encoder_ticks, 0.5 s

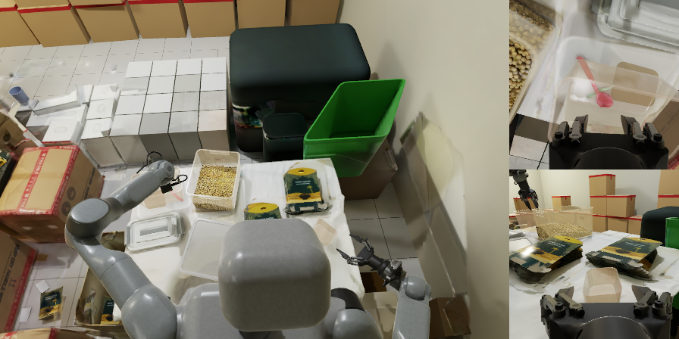R joints 83 -59 -117 83 28 14 -69, 337 -385 91, 71 64 -30, 67 -74 0, 88. L joints -34 -47 97 -71 34 -20 44, 648 396 137, 35 22 -91, -40 91 7, 51. Camera -81 -16 1346, 54 -1 -84, -5 -100 -2
2995,1377,721,2989,2362,2212,1258,88,1658,1512,3153,1242,2434,1817,2549,51

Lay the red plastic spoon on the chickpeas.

2995,1377,721,2989,2362,2212,1258,89,1758,1443,3159,1402,2454,1807,2457,52
